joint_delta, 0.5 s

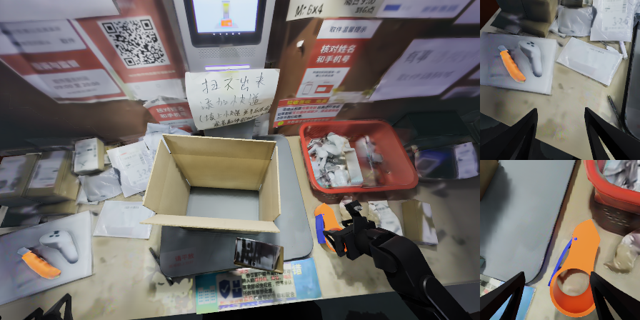R joints -26 30 38 -103 -41 -18 75, 451 -162 123, 41 25 -88, 37 -92 -9, 71. L joints -12 -29 39 114 32 5 -73, 305 529 202, 64 30 -70, 43 -90 0, 52. Camera 393 145 714, 44 -4 -90, -3 -100 3

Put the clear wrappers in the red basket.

R498490427654470373441490 L500500500500500500500501
